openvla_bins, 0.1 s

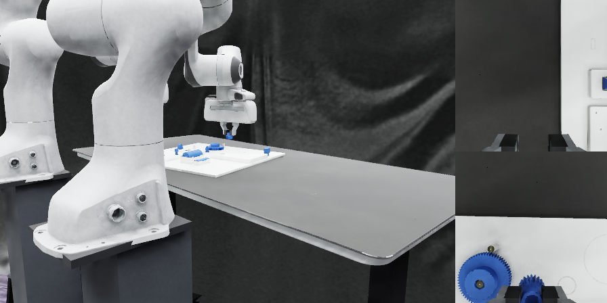R 6 -69 1304, 1 98 19, 82 10 -56, 15. L -290 -137 1312, 0 98 18, 81 10 -58, 22. Camera 235, 0 -98 -18

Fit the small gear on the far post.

125 125 135 128 128 129 0 128 128 128 128 128 128 78
